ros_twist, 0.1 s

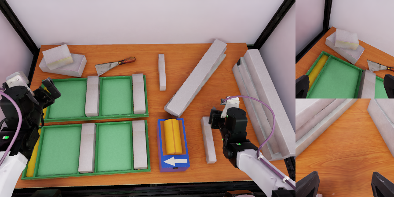R 351 -314 100, 83 -14 -54, -12 -99 8, 61. L 352 354 260, 87 25 -42, 39 -88 29, 88. Camera -6 1 870, 47 -2 -88, 0 -100 2

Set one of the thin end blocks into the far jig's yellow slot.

right_twist: {linear: {x: -0.061, y: 0.052, z: 0.006}, angular: {x: 0.11, y: 0.67, z: 0.12}}
right_gripper: {position: 0.060}
left_twist: {linear: {x: 0.000, y: 0.000, z: 0.000}, angular: {x: 0.00, y: 0.00, z: 0.00}}
left_gripper: {position: 0.088}
